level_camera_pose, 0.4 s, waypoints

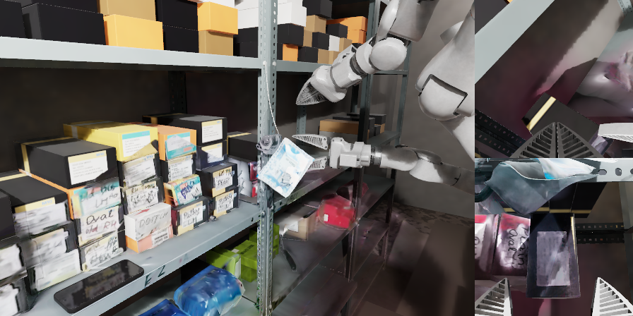R 200 242 1083, -95 0 32, 0 -100 0, 90. L 194 66 1009, -42 41 81, 79 61 10, 0. Camera 397, 0 24 97, 100 0 0
R550561521405500532500400500090 L548517502458541581579561510000

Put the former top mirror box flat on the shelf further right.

R541560526406500535500400500092
